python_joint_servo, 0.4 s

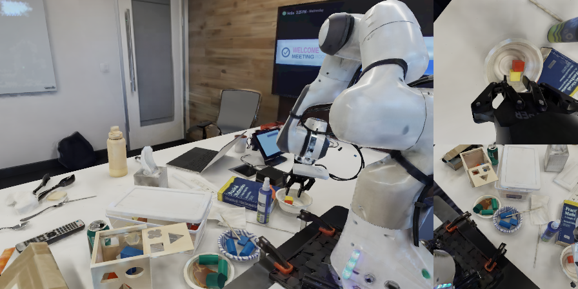R joints -53 48 8 -120 13 172 -14, 404 -384 63, 15 4 -99, 72 68 13, 48. Camera -105 556 632, 69 -65 -33, -68 -74 3
arm.servo_j([-0.922, 0.840, 0.136, -2.093, 0.222, 3.002, -0.253])
arm.gripper.move(0.048)

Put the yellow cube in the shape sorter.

arm.servo_j([-0.919, 0.932, 0.147, -2.038, 0.222, 3.069, -0.260])
